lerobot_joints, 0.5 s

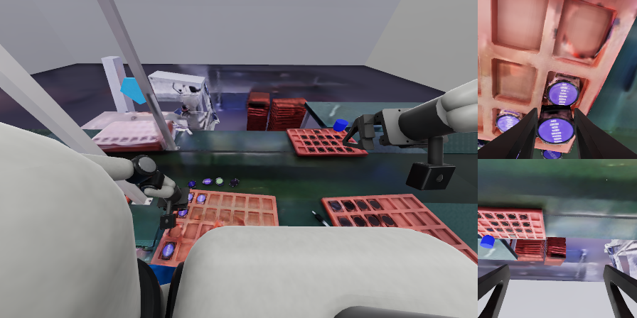R joints 59 92 127 -127 33 -67 -99, 321 -243 403, 57 0 -82, -4 100 -2, 89. L joints -71 72 -101 -104 -60 -33 -29, 306 292 70, 1 -1 -100, -15 99 -1, 35. Torso joints 618. Base. Camera 65 60 598, 70 0 -71, 0 -100 1
{"right_j1.pos": 59.4, "right_j2.pos": 92.4, "right_j3.pos": 127.0, "right_j4.pos": -126.6, "right_j5.pos": 32.6, "right_j6.pos": -67.5, "right_j7.pos": -99.3, "right_grip.pos": 99, "left_j1.pos": -71.5, "left_j2.pos": 72.3, "left_j3.pos": -101.5, "left_j4.pos": -104.3, "left_j5.pos": -59.9, "left_j6.pos": -32.9, "left_j7.pos": -29.3, "left_grip.pos": 39, "t1.pos": 618.1, "forward.pos": 0.0, "left.pos": 0.0, "turn_left.pos": 0.0}

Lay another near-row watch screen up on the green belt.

{"right_j1.pos": 59.4, "right_j2.pos": 92.4, "right_j3.pos": 127.0, "right_j4.pos": -126.6, "right_j5.pos": 32.6, "right_j6.pos": -67.5, "right_j7.pos": -99.3, "right_grip.pos": 100, "left_j1.pos": -68.8, "left_j2.pos": 67.0, "left_j3.pos": -95.4, "left_j4.pos": -98.2, "left_j5.pos": -43.4, "left_j6.pos": -28.2, "left_j7.pos": -38.5, "left_grip.pos": 34, "t1.pos": 618.1, "forward.pos": 0.0, "left.pos": 0.0, "turn_left.pos": 0.0}
